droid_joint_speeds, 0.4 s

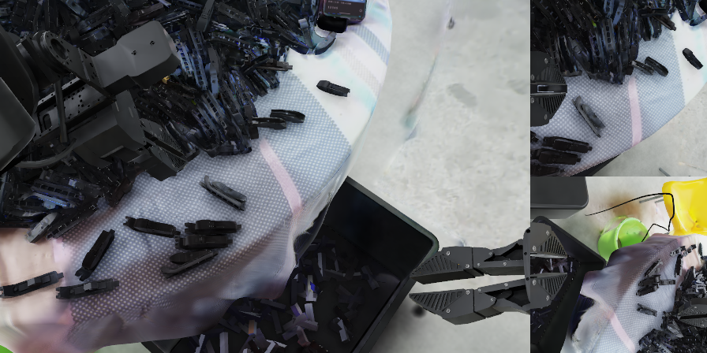R joints -44 -76 52 -132 -51 40 36, 376 -119 91, 11 66 -75, 98 -18 0, 19. L joints -92 49 -93 -92 44 51 -44, 554 181 74, 20 -32 -93, -93 -35 -8, 10. Camera 225 63 650, 47 -1 -89, -1 -100 0

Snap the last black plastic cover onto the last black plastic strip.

[0.00, 0.00, 0.00, 0.00, 0.00, 0.00, 0.00, 0.82, -0.18, 0.87, -0.27, -0.71, -0.43, -0.26, -0.51, 1.00]
